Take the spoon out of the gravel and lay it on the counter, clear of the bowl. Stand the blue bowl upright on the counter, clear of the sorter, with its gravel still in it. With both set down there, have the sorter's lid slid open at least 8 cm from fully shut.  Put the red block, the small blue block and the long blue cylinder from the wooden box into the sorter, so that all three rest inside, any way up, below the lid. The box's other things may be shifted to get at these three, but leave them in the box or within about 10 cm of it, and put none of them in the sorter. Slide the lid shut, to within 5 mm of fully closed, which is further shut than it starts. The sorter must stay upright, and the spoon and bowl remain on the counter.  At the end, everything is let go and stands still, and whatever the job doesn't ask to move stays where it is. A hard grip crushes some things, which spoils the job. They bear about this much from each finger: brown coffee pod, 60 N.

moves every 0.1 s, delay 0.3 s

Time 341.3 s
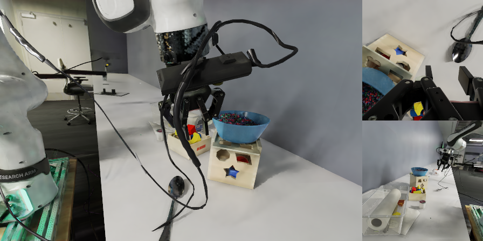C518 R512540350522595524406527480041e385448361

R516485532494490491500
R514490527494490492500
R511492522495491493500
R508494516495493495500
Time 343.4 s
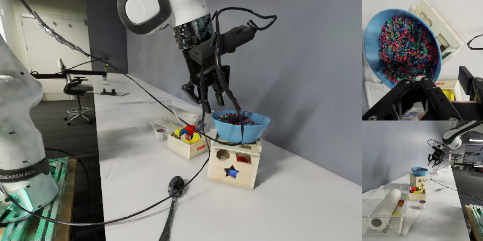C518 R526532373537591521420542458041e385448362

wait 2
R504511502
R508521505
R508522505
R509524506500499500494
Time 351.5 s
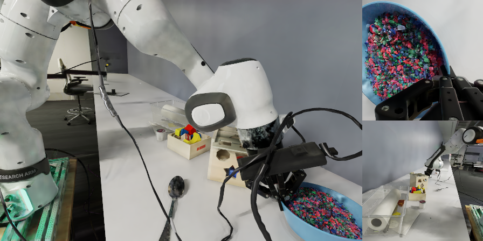C518 R565580336542591491411542517003e440468371

R496502497500501499525
R496501497500501499516
R496501498501501499507
R496500498
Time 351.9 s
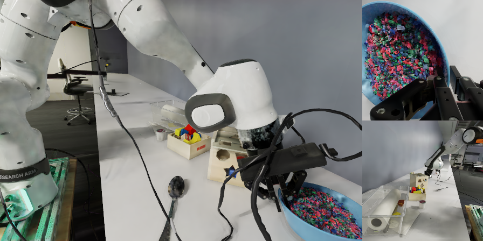C518 R565581336542590491411543517019e441468371

R496499499
R497498501
R498497502
R498497503
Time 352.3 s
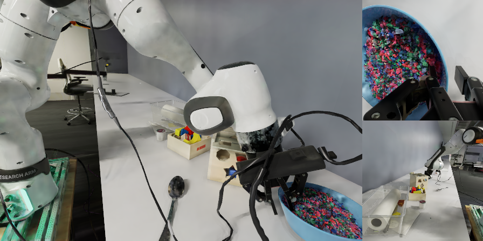C518 R565582335543590491412543518031e441469370

R498497502
R498497501
R498498500
hold
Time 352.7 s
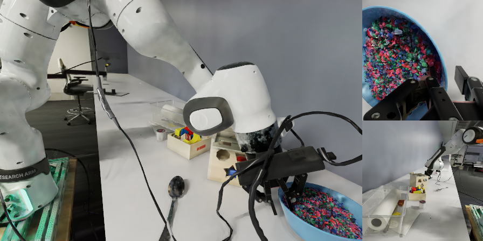C518 R565581335543590491412544518031e441469370

hold
hold
hold
hold
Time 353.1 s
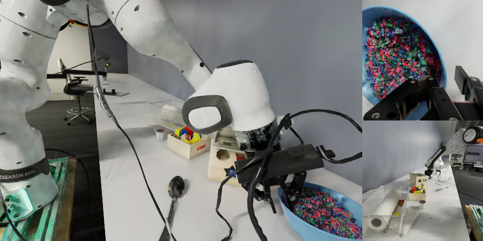C518 R564581336543590492412544518031e440468370

R495488501
R489476502
R481455507500500503500
R473439512501500506500
R473428523503502513490
R474423531504504518490
R477430542504506520486
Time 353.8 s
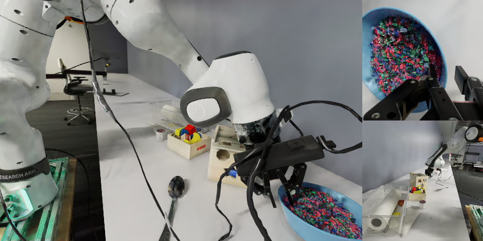C518 R563574336543590492412543518031e436465370

R483437549503506521494
R488460549501506517491
R493479546499505514500
R495493543498505511500
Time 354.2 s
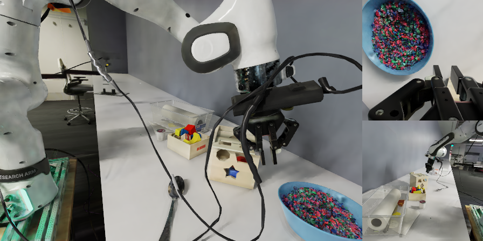C518 R554553347527596498406527521017e424457371

R497500530497504508500
R498502529497504507500
R498503531497504507500
R497503537497504507500
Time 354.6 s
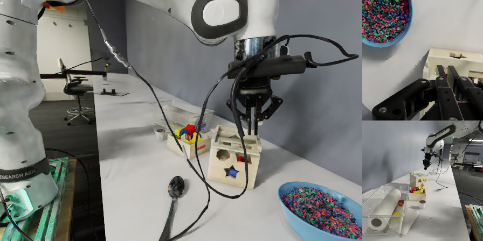C518 R549544363514599501404514524010e422456373

R500502531497503505500
R500502532496503505492
R499503533496504506492
R497504537497504506494
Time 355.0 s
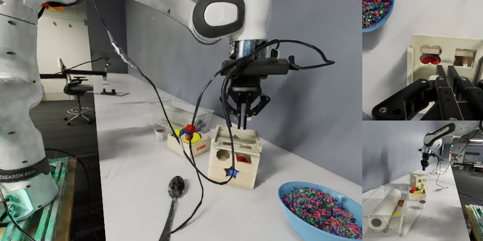C518 R546545374508600503404508525010e421456375

R501503530496503505500
R502512525496503504500
R504519519496503504500
R505524515496503504490
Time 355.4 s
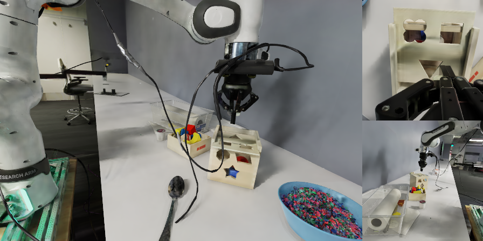C518 R542545386504600504403503526002e422456377

R506521510496503503498
R507521505497503502498
R508518502497503500500
R509517500497503500500
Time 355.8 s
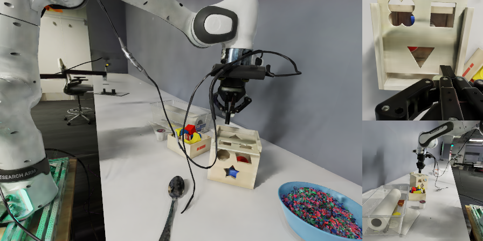C518 R541549393500600503403499526002e423457379

R509517500497503499500
R509516500498503499500
R509516500498503499500
R508515500498502499500
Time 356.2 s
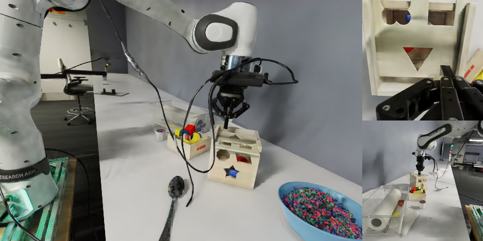C518 R540553394498600502404498526001e425458380

R508515500498502499500
R508513501498502499500
R508510501498502499500
R508508501498502498500
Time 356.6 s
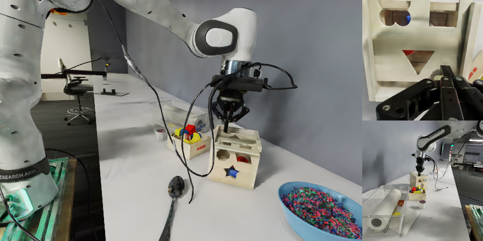C518 R540556393498600502404498527001e426459380

R508506500499502498500
R508506500499502499500
R507506500498502499500
R506506500
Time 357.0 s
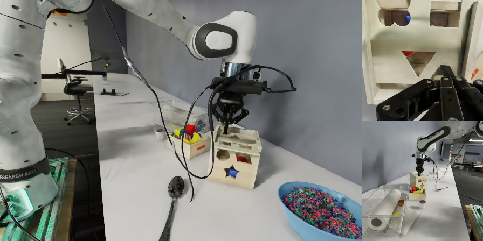C518 R541558394498600502404498527001e426459380

R506506500
R505506499
R504506498
R504506497
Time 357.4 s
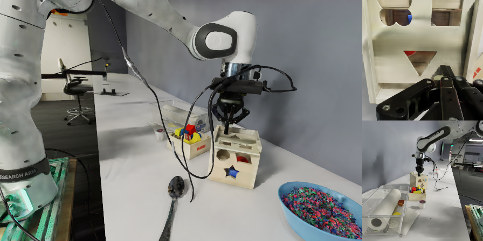C518 R541558394499600502404499528001e426459380

R504506497
R499509489
R494511481
R490511467
R486511457
R486511460
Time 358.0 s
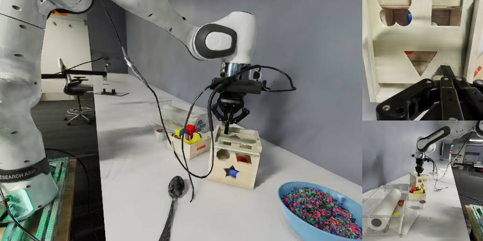C518 R542558394500600502404499529001e426459380

R485510460
R485510464
R486509467
R487508470499497501500
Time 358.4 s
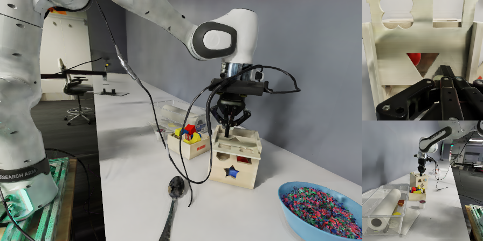C518 R540558386500600501405500531001e425458379

R489508476499497501500
R490508478499497501500
R490507481499497500500
R490507481499497500500
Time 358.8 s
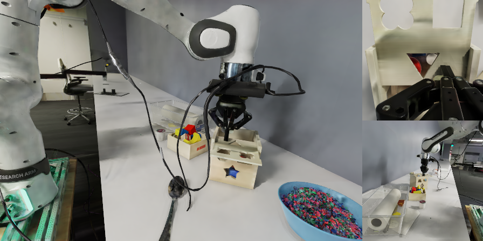C518 R538558379500600501405500531001e423457377

R490507481499497500500
R490506481499497501500
R490506481499497501500
R491506484498497501500
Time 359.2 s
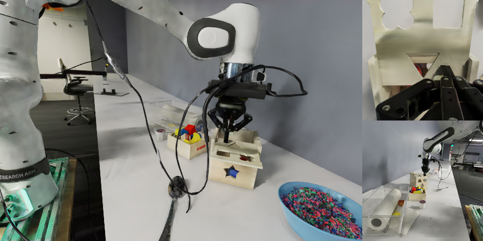C518 R537558376500600502405500531001e422456376

R492506487498497501500
R492506489499497501500
R493506490499497501500
R493506490499497501500
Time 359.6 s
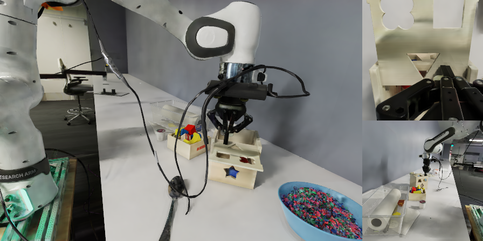C518 R536558374500600502405500531001e421456375

R493506491499497501500
R493506491499497501500
R493506491499497501500
R492508488499497501500
R491510486499497501500
R491509484499497501500
R490508483499497501500
R491493486499497501500
R491477489
R488463506498500501514
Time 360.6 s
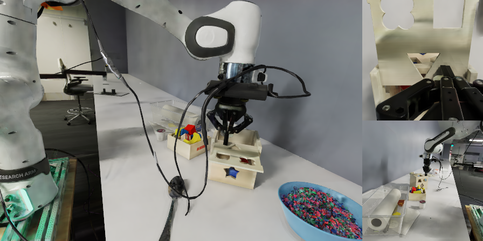C518 R536558372500600501405500531001e421456375

R484448522497503501506
R481453537497506501513
R480465545496508501500
R479479547496509502507
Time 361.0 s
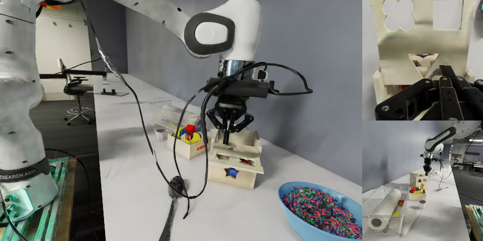C518 R535555372500600501405500531007e419455374

R483490530496507502500
R483494528496507502509
R482495528496507502509
R480494534496509502509
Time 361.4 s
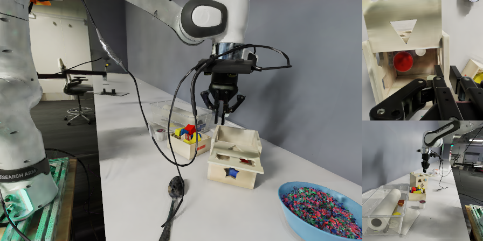C518 R532546386501600499408501539016e415453375

R482494526496506502500
R481493528496506502509
R481493529496507502509
R480493535495509502507
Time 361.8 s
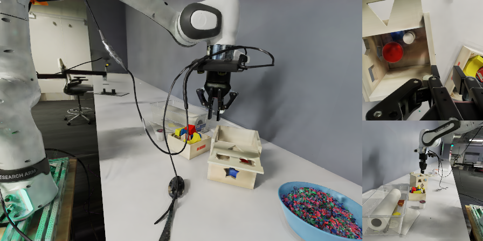C518 R530547397500600497411502546025e414453377

R483492526495507502500
R484492528495507502509
R486492529495507501509
R486491534495509501507
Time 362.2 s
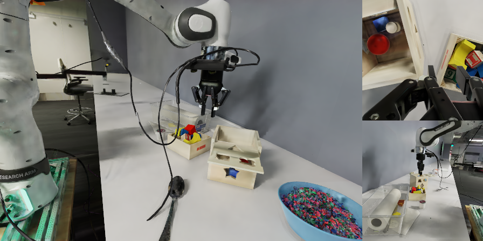C518 R526547408499600495415502552034e413453379

R490491526495506501500
R490493528495507502508
R491494530495508502508
R490496535494509502507
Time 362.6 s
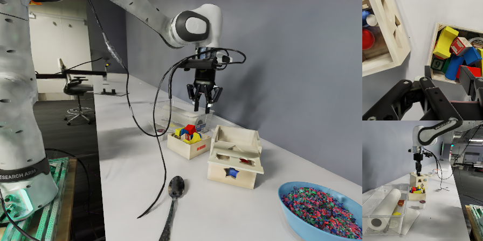C518 R521547418499600493419503558043e413453381

R490502536494508502507
R492506532494507502507
R494508524494506501507
R496507516495505501500
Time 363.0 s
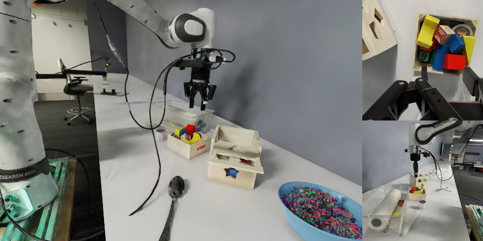C518 R518548429497600491424503565051e414454384

R498503510495504501500
R500502504496503501500
R502502500497502500500
R502502497497501500500
